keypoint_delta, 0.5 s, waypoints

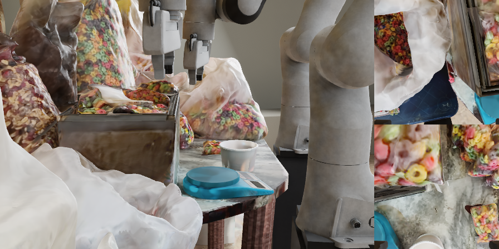R 26 134 1265, -4 100 3, 22 -2 98, 78. L -43 75 852, 2 100 1, 13 -1 99, 78. Camera 386, 0 21 98, 100 0 0

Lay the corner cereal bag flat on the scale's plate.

R429468485502498496518501492
